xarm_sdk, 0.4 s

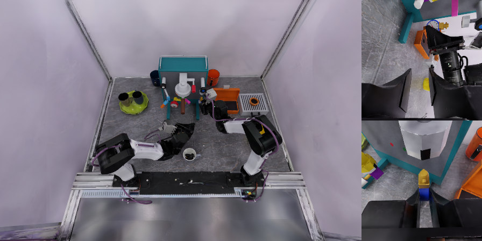R 429 -87 106, 85 47 -23, 48 -88 -1, 15. L 262 -18 126, 92 -28 -29, 18 -35 92, 31. Camera -171 29 951, 50 1 -87, 0 -100 -1
right.set_servo_cartesian([428.5, -86.9, 106.2, -177.9, -76.5, 26.6])
right.set_gripper_position(151)
left.set_servo_cartesian([262.5, -17.7, 125.6, 107.5, -15.8, 68.4])
left.set_gripper_position(318)

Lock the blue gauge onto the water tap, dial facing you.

right.set_servo_cartesian([430.6, -80.1, 130.1, -176.3, -79.3, 27.1])
right.set_gripper_position(0)
left.set_servo_cartesian([271.0, -19.7, 131.3, 105.6, -15.5, 71.4])
left.set_gripper_position(326)
